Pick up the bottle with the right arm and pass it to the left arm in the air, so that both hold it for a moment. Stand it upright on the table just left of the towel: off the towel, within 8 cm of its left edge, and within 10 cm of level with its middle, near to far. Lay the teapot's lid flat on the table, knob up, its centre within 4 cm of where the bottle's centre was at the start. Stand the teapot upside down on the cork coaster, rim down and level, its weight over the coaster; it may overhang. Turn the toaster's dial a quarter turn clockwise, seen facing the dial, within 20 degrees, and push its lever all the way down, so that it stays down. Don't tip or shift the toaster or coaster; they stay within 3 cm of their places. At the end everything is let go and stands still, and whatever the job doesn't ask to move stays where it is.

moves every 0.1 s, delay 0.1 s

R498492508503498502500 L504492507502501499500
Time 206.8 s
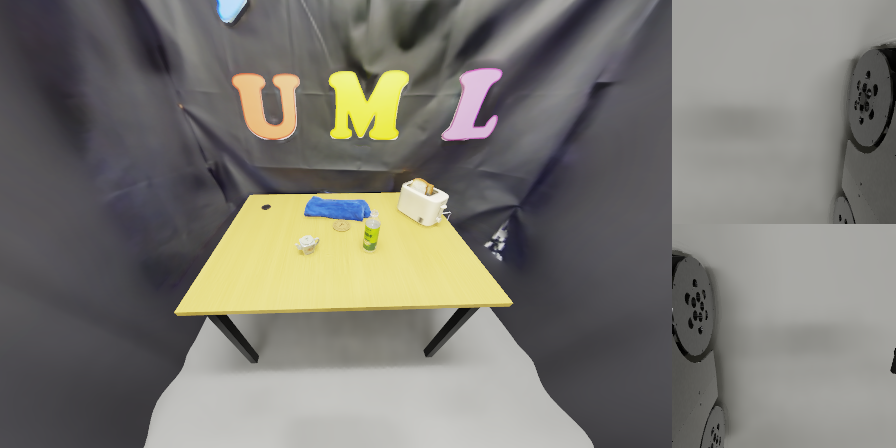C539 R607740213502599512600498501083e609615134 L390741213500599513600500504083e387615134

R495485515506496504500 L509484514503503498500
R493476523509493505500 L513475521505505497500
R491469529511491507500 L517468527507506497500
R491466532512491508500 L519465529507506497500
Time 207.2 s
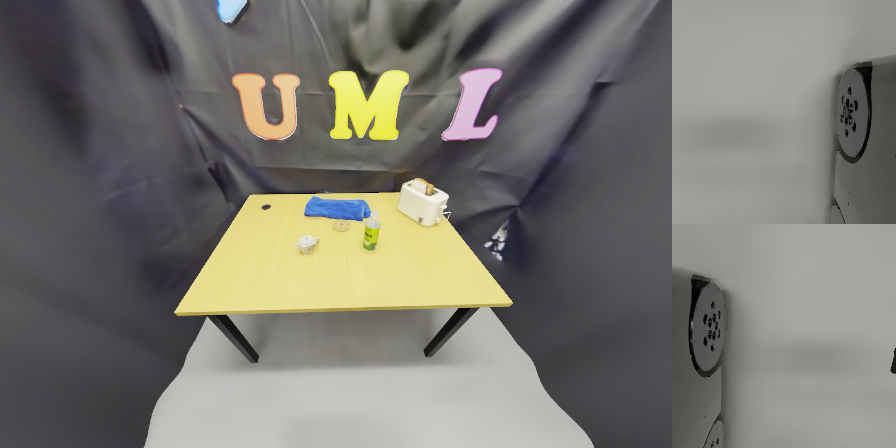C539 R605734220496598520600502508083e616613133 L393734219503598518600497500083e385613133

R491465533513491508500 L519463530508507496500
R491465533513490508500 L519462531508507496500
R491465533512490508500 L519462531508507496500
R490465532512491507500 L520462532508507496500
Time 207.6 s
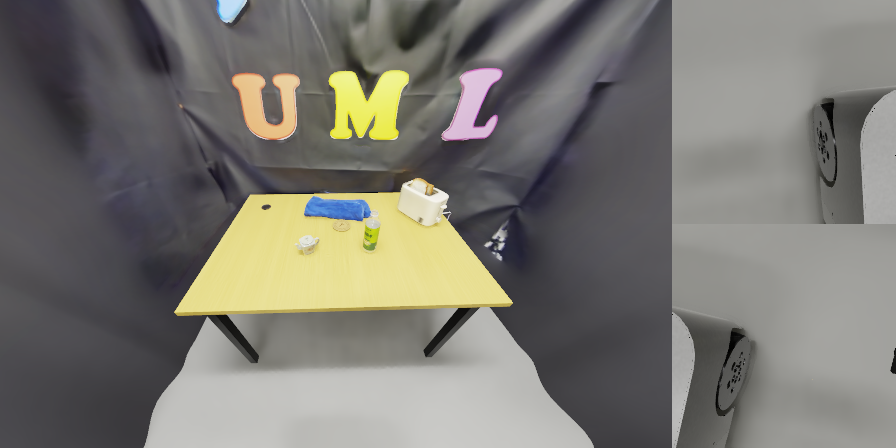C539 R600716236478590539595512527083e639606136 L402716234512594530599492487083e380612132

R490464531513490507500 L519462531508507496500
R488463530513490508500 L519462532508507496500
R488462529512491508500 L520462531507507496500
R487461528512490508500 L522461531508507496500
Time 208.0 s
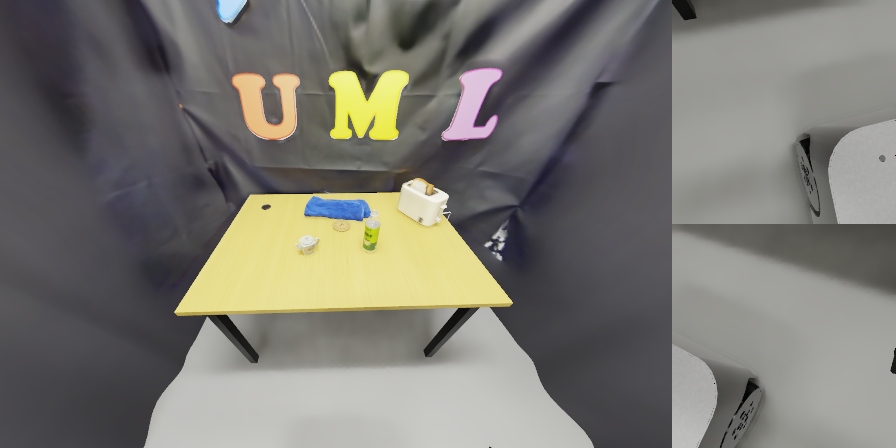C539 R595700250461577550588515545083e660597150 L410699246522589539596488475082e375612135

R486461528513490508500 L522462530508506496500
R486460527512492506500 L523462529508506496500
R495478515506495505500 L513478517504504498500
R492477515508493507500e519468568 L514478517504504498500
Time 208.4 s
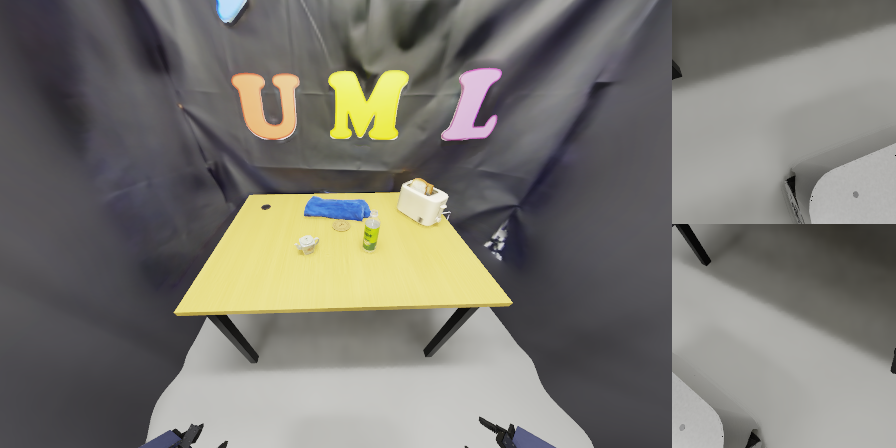C539 R589684260448565556580515558083e681584176 L418685257530583546593486466082e372615140

R486461523514488507500e512472551 L523466525507506497500
R481453528516487506500 L526461528508506496500
R480455525514489507500 L527462527508506496500
R480455524514490508500 L529462526508506497500
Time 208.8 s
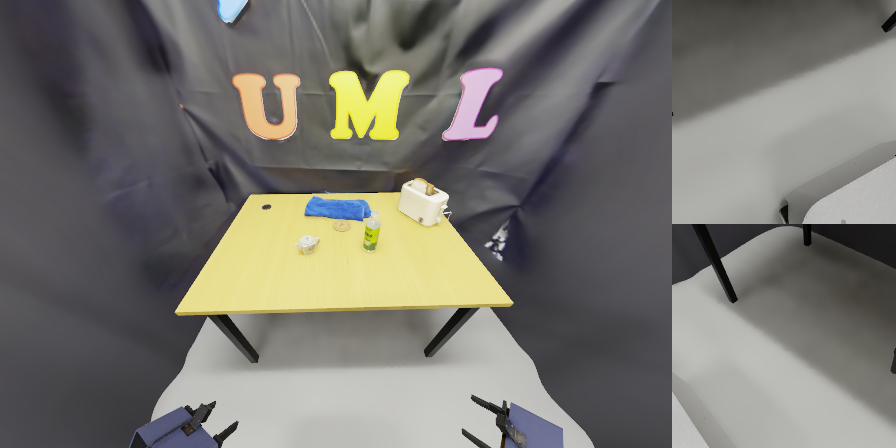C539 R583671268435550557571513570083e687573198 L426672266537578550589485458082e371619147

R479455523514490507500 L530462525507506497500
R479456522513490508500 L530462525507506496500
R479455523513490508500 L531462524508506496500
R479455523514490508500 L532462523507506497500
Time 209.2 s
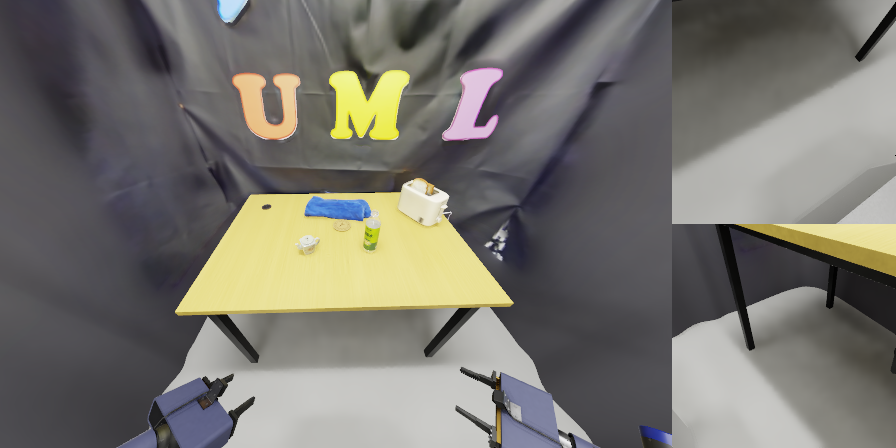C539 R573648278420527553556504583083e687570205 L440654278547569555583486447082e372626160

R488475513508494505500 L519477513504504498500
R497494504 L505493505
hold
hold
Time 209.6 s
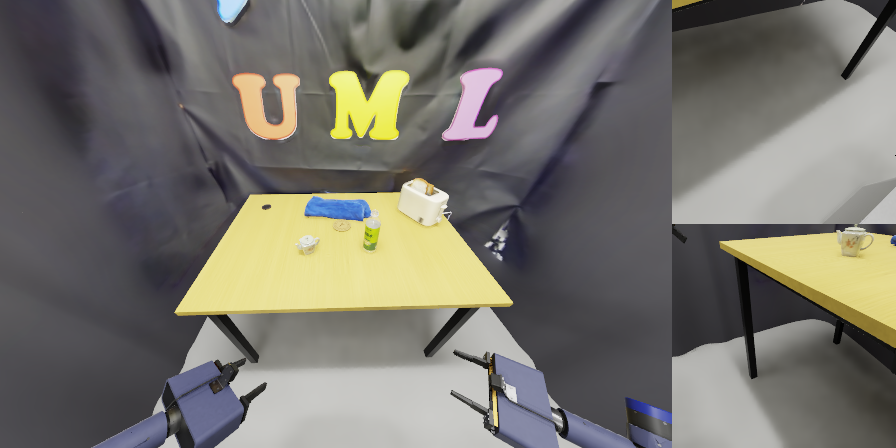C539 R569639283415517549549499587083e686570208 L447646282551565556580487442082e375629168

hold
L516483509503502499500
L530468517506504498500
L534462520507505497500
L535462520507506496500
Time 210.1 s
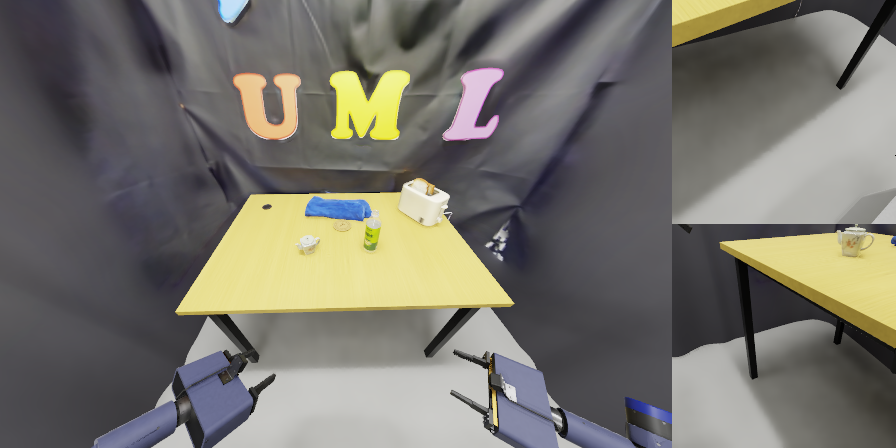C539 R569639283415517549550499587083e686570208 L455638287555561557578489438082e379632175

L535463520507506496500
L534463520507506497500
L534463520507506497500
L535462519507505497500
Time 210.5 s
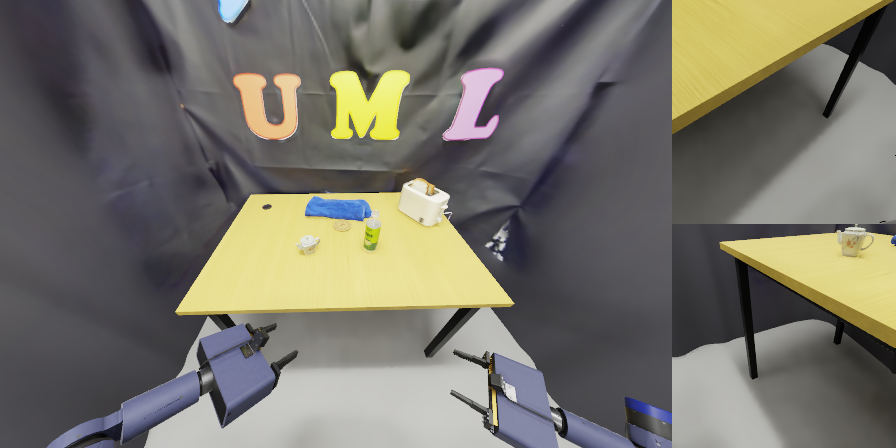C539 R569639283415517549550499587083e686570208 L468625294562553558572491431082e385635190

L535462519506505497500
L535462519506506496500
L534462519507506496500
L534463519507506497500
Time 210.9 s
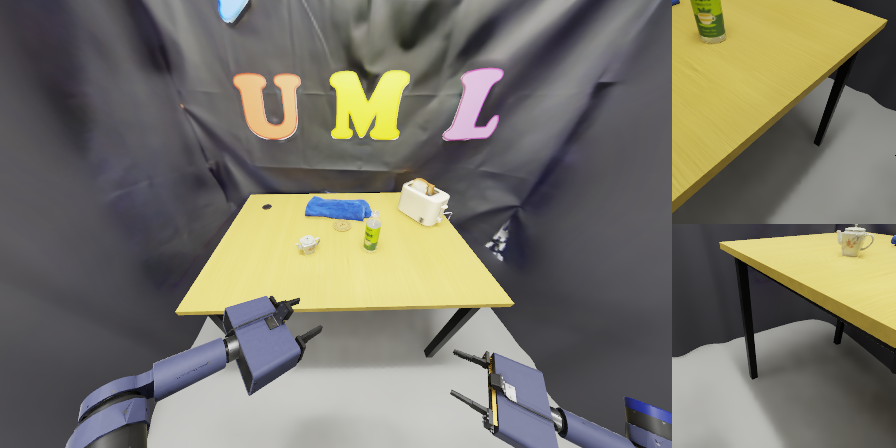C539 R569639283415517549550499587083e686570208 L484607303570544556565494424082e395635210

L535462519507506497500
L535462519507506497500
L520478511504503498500
L505493502
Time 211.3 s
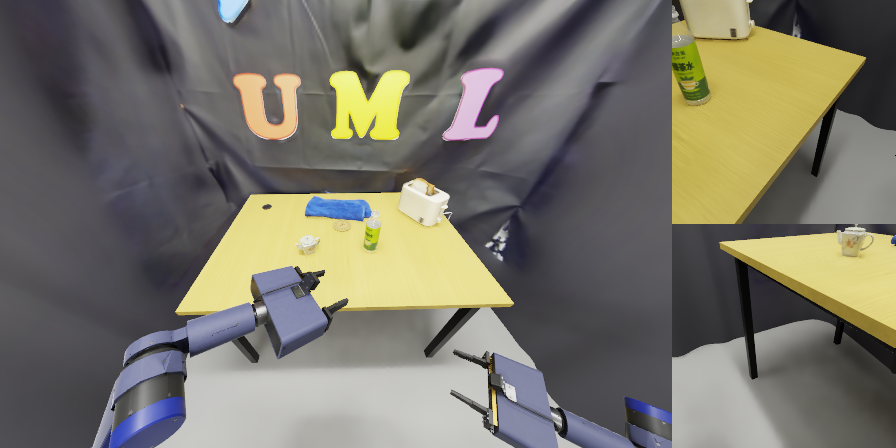C539 R569639283415517549550499587083e686570208 L498593311576535554558499419082e403631225

hold
hold
B505500500
B510500500
B515500500
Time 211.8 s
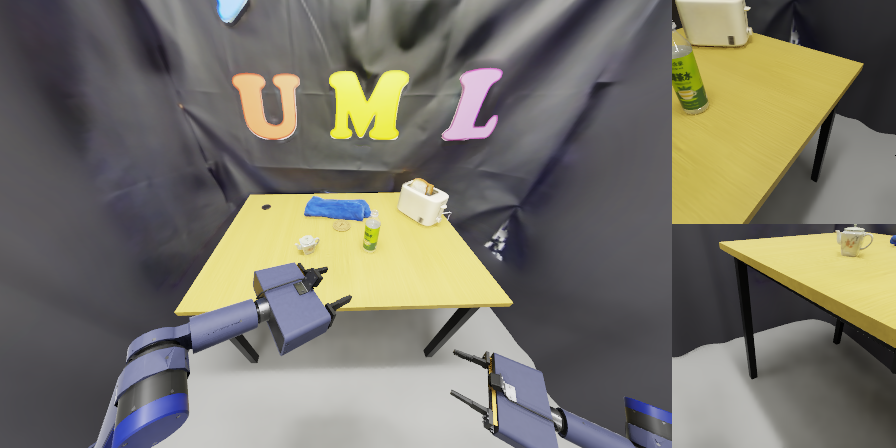C539 R569639283415517549550499587083e686570209 L499592311577534554558500418082e404630227

B518500500
B519500500
B519500500
B519500500
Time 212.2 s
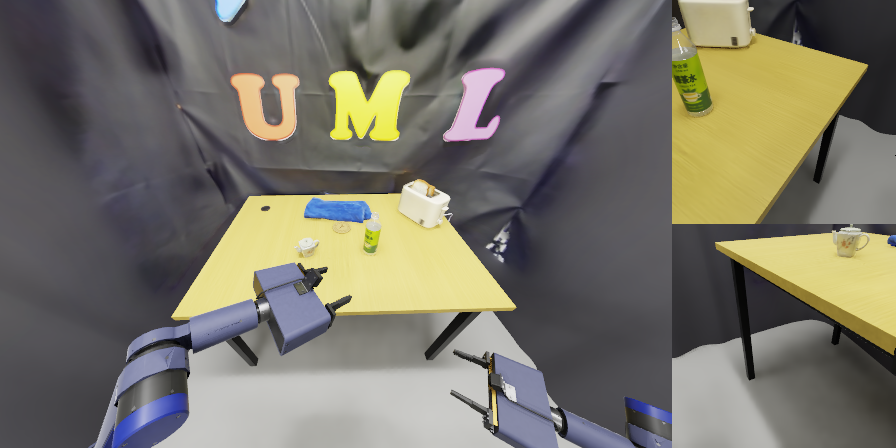C539 R574641281414517549549499587083e692573206 L505594309577534554558500418082e410632224

B519500500
B519500500
B519500500
B519500500
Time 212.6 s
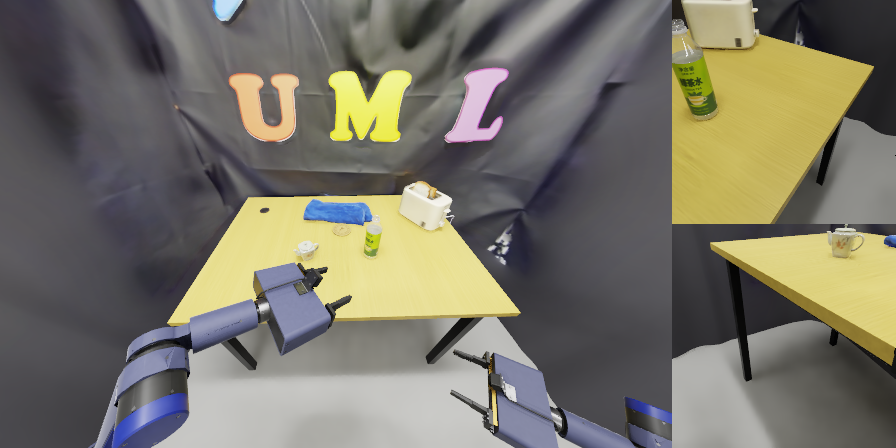C538 R572638280415517550551499586083e688569204 L502590309577535553557500418082e406629225

B519500500
B519500500
B519500500
B519500500
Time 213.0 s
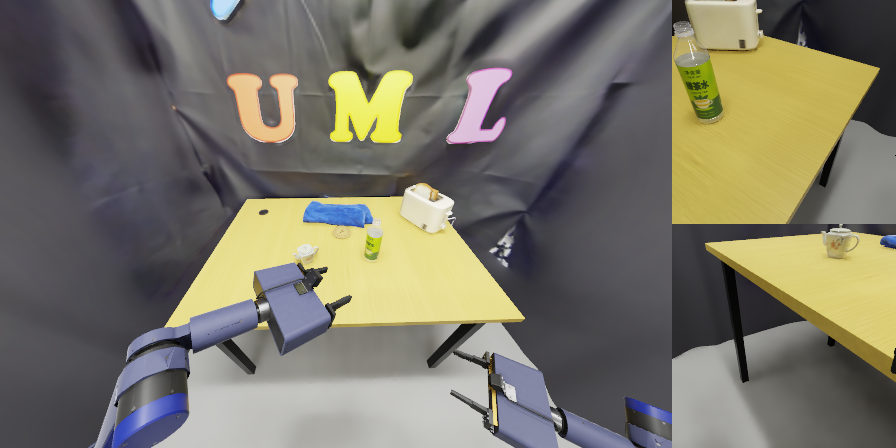C539 R572642280416517551551499586083e688573203 L503594309578535552556500417082e406633227

B519500500
B518500500
B518500500
B518500500
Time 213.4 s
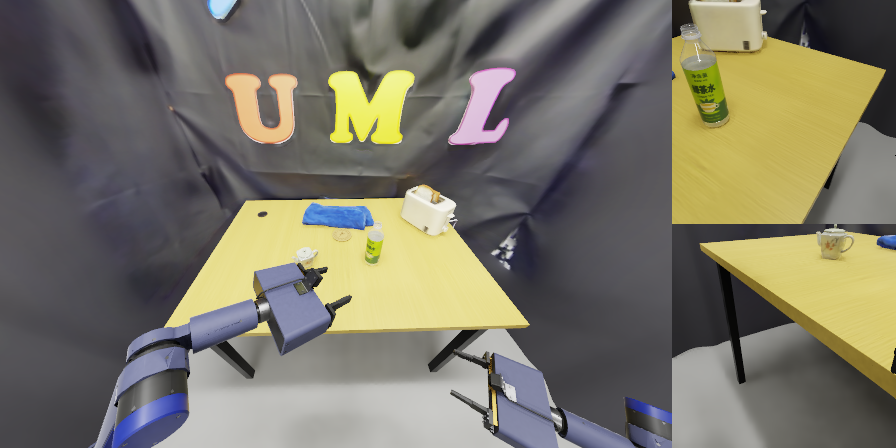C539 R570640279415517549550499587083e687571205 L500592308577535554558500418082e405631223

B519500500
B519500500
B519500500
B519500500
